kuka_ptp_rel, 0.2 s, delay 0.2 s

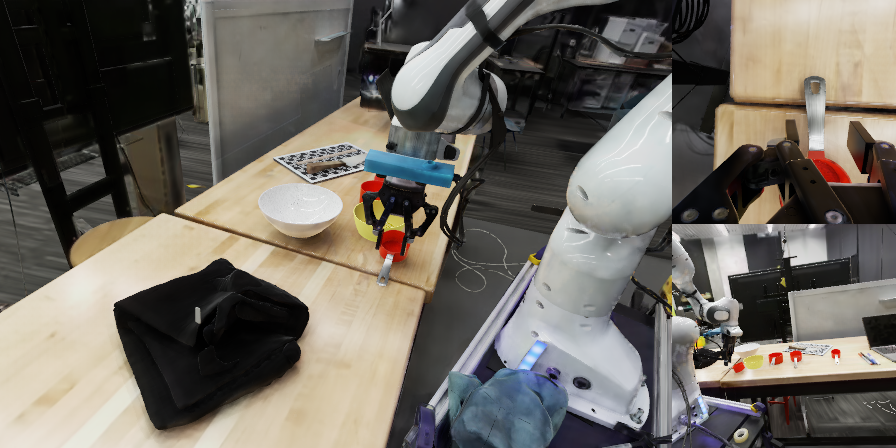R joints -5 -23 5 -171 23 141 51, 287 33 61, -9 24 -97, 95 32 -1, 43. Camera 35 587 469, 48 -70 -53, -79 -61 8

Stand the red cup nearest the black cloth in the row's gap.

PTP_REL {A1 0.64, A2 2.20, A3 -0.26, A4 0.04, A5 1.36, A6 2.06, A7 -1.25}
GRIP(42.4)
